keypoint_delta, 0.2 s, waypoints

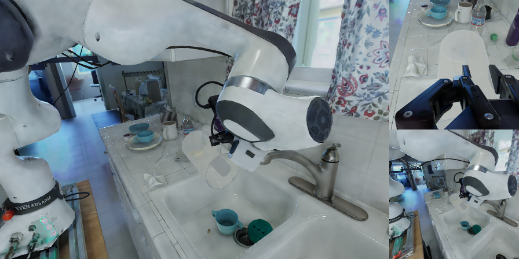R 53 265 570, -38 43 82, 90 -2 43, 29. Camera 537, -3 38 92, 100 8 0

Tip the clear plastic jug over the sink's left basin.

R507519496521477519468480494
